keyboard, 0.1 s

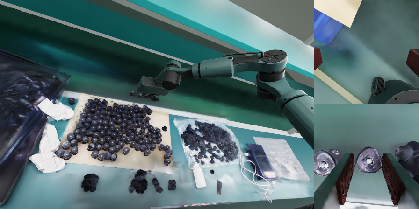R 172 556 541, -5 96 29, 99 0 17, 26. L -349 680 -296, -23 88 41, 72 -13 68, 86. Base. Head -34 56. Camera 577, 29 71 64, 92 -38 0

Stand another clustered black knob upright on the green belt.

R> a1 r5 s3 x1
